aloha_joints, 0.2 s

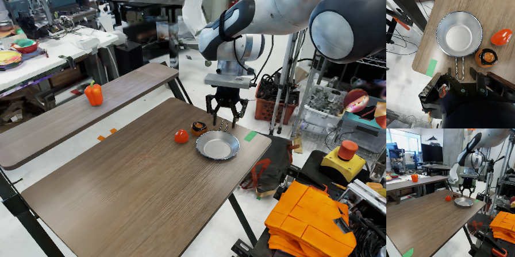R joints -11 66 -19 -66 32 111 29, 637 -224 21, -16 31 -94, 92 39 -4, 62. Camera 254 406 586, 50 -60 -62, -77 -64 0
[-0.197, 1.159, -0.337, -1.147, 0.566, 1.934, 0.506, 0.70]

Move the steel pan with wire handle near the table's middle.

[-0.197, 1.159, -0.337, -1.147, 0.566, 1.934, 0.506, 0.25]
